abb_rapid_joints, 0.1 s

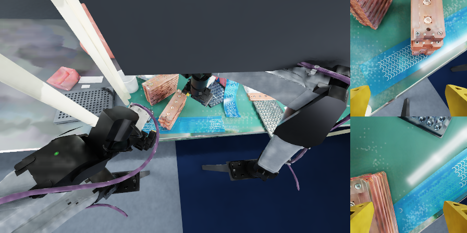R joints 42 118 107 -78 15 83, 327 -74 145, 19 -18 -97, -66 -75 1, 73. L joints -44 48 38 -42 -7 -9, 188 158 155, 52 -33 -79, -53 -85 0, 80. Camera 44 71 557, 42 -8 -90, -8 -100 5
T_ROB_R: MoveAbsJ [42.0,117.9,107.4,-78.1,15.1,82.8], vmax, fine, tool0;
T_ROB_R: g_MoveTo 73.1;
T_ROB_L: MoveAbsJ [-43.9,48.0,38.0,-42.3,-7.3,-9.0], vmax, fine, tool0;
T_ROB_L: g_MoveTo 80.5;

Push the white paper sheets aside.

T_ROB_R: MoveAbsJ [37.0,110.8,99.4,-74.4,17.1,80.6], vmax, fine, tool0;
T_ROB_R: g_MoveTo 72.5;
T_ROB_L: g_MoveTo 81.7;
